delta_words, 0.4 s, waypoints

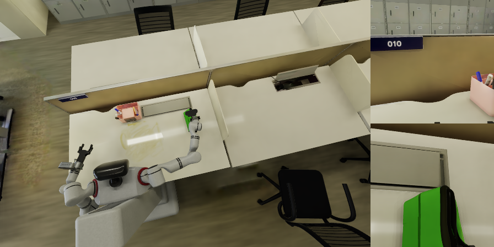R 94 1277 464, 3 86 51, 96 -17 24, 9. L -776 1207 196, 7 27 96, 100 -1 -7, 63. Camera 1377, 1 95 30, 100 -1 0

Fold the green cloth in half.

R right 15 down 18 away 5 cw 1 tipleft 2 close 9
